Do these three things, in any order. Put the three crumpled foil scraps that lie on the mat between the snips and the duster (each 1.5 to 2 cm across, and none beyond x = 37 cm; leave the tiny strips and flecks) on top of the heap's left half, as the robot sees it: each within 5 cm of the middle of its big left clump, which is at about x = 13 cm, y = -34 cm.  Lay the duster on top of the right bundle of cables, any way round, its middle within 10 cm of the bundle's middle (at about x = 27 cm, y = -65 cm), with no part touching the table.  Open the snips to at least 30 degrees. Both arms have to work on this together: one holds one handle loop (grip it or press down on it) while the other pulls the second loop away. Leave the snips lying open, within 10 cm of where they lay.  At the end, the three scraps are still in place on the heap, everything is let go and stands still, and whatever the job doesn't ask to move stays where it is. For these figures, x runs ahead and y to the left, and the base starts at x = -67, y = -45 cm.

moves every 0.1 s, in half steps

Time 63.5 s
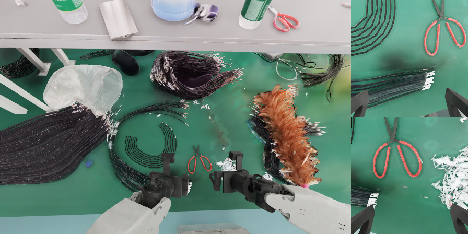C566 R554666261472592529596527507089e668600205 L507664258524592530597478489089e434560168 E500544

R498490504 L502502496
R498494500
R500496498
hold
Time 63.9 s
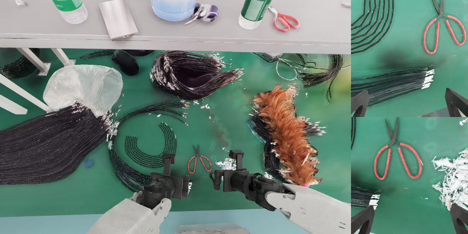C566 R554665262472592529596528506089e668600206 L507664257525593529597478488089e434560168 E500544

hold
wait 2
R500506508496494496487
R499514518493486490487
R500522536491480481470
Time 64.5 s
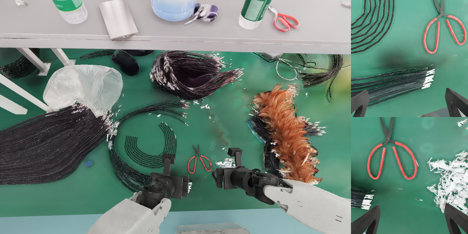C566 R555668264475594523597523511070e666598209 L507664257525593529597478489089e434560168 E500544

R494522542489478477479e450456567
R490522542489476477467e442450571
R493518550489472477480e436450567
R493516560489474477467
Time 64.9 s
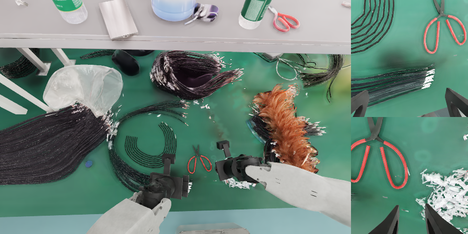C566 R556675271488599511596508527025e656591219 L507664257525593529597478489089e434560168 E500544

R491518550491478479480
R489514525495486488489
R490520505496492494492e467478520
R492528498496494496491e475484515
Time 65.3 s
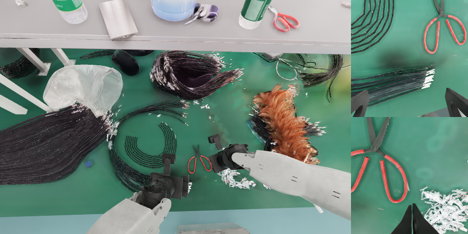C566 R554679275495600505593503536001e647587224 L507664257525593529597478489089e434560168 E500544

R501526510498496496500
R499512518500498498500
R498512508
R498514504500496498500
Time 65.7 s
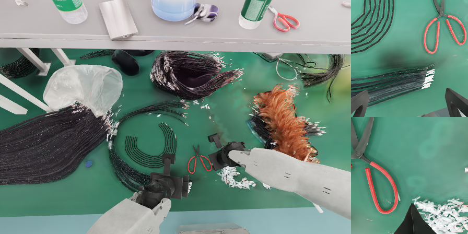C566 R555682278497600505593501536000e644587225 L507664257525593529597478489089e434560168 E500544

R494514500
R496514500498496498500
R500514502
R500508500
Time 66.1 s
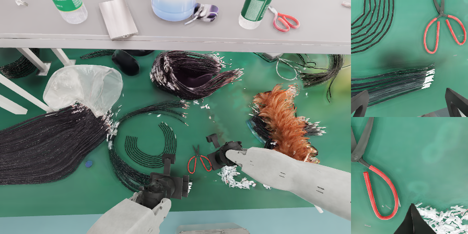C566 R555685278498600504593500538000e641587225 L507664257525593529597478489089e434560168 E500544

R498502496
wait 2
R496508494
R495514490500498498500
R491516485
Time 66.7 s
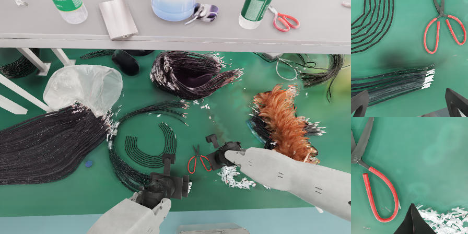C566 R554686278499600505592499538000e640587225 L507664257525593529597478489089e434560168 E500544

R491516483
R495516490
R498516496
R500514498
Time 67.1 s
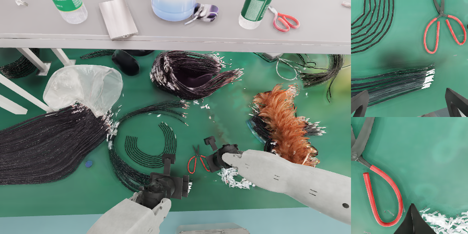C566 R554689277499600504592499539000e639588224 L507664257525593529597478489089e434560168 E500544

R498510496
R498506496
R498506496
R498506496
R498504496
R498504496
R498504496
R498504496
R498504496
R492504494
R485502489
R481500487
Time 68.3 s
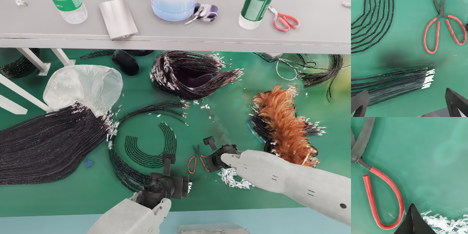C566 R553689277500600505592499539000e637589224 L507664257525593529597478489089e434560168 E500544

R477504485
R479504487
R479502487
R481502487
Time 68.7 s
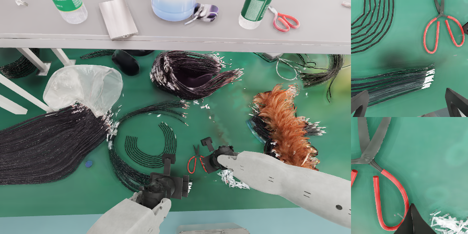C566 R550689276500600505592498539000e635589224 L507664257525593529597478489089e434560168 E500544

R481506485
R479510485
R481508485
R481508485
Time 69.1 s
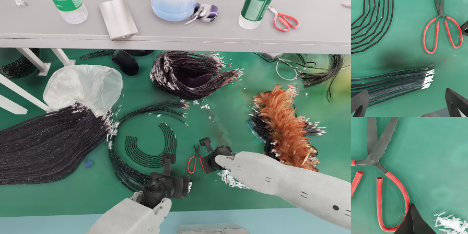C566 R549689276501600505592497539000e634589224 L507664257525593529597478488089e434560168 E500544

R485504485
R487502485
R489500485
R500500500500500500500
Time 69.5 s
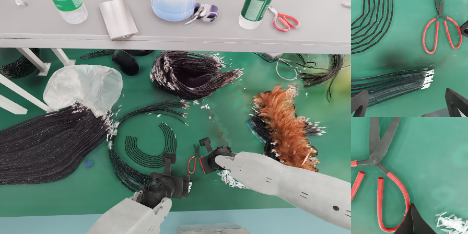C566 R549689275500600506592497539000e634589223 L507664257525593529597478488089e434560168 E500544

R500500500
hold
hold
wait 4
R508484508 L510504507498500498495
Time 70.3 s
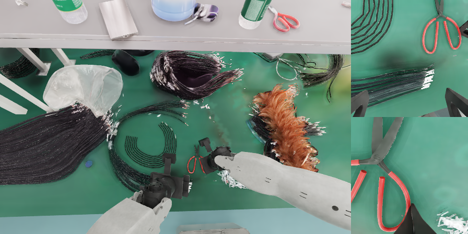C566 R549689275501600505592497539000e634589224 L507665258525593528597478488088e435560169 E500544

R517470517502500496500 L517512513494502496495
R514466509502504502500 L531520522492506492490
R508466506502510508500 L539522526493508490490
R500478494501518518500 L539524528492508492490
